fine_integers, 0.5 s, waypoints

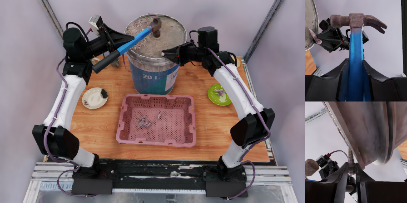R 412 -28 382, 55 73 -40, -48 -11 -87, 13. L 370 103 491, 50 -86 11, -20 0 98, 25. Camera -175 5 968, 51 3 -86, 2 -100 -2
41180,-2763,38207,-17575,9311,-2083,1345,36966,10350,49067,14661,2570,5671,2463

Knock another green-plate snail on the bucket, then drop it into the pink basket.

41939,-2779,38331,-16825,9409,-2491,0,36963,10347,49056,14665,2585,5672,0
